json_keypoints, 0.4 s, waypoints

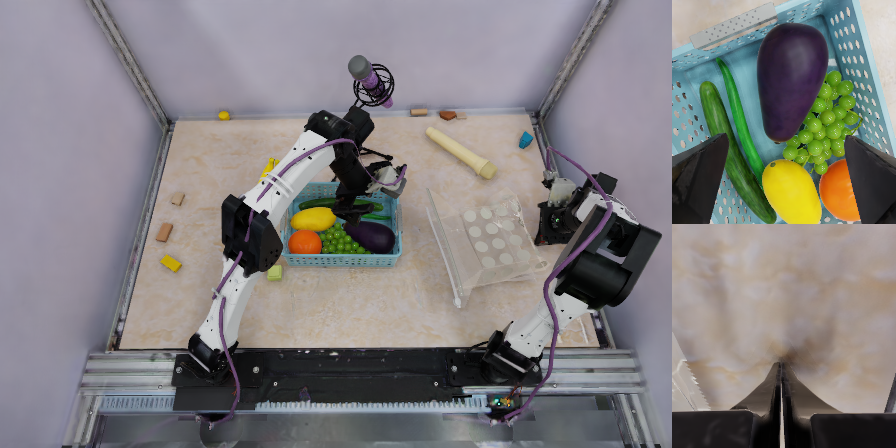R 313 -476 17, 38 9 -92, 1 -100 -9, 0. L 336 -24 150, -24 -49 -84, -93 37 5, 87. Camera -159 13 964, 48 3 -87, 0 -100 -3
{"right": {"points": [266.7, -486.7, 127.2, 312.7, -466.2, 17.8, 313.0, -486.1, 16.0]}, "left": {"points": [364.9, 34.8, 250.1, 286.9, -4.7, 152.2, 385.7, -44.1, 147.2]}}

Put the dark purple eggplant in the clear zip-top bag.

{"right": {"points": [268.6, -494.1, 127.3, 317.6, -481.8, 18.0, 317.9, -501.8, 17.7]}, "left": {"points": [344.6, 5.8, 227.7, 264.3, -29.1, 129.8, 359.4, -77.1, 127.0]}}
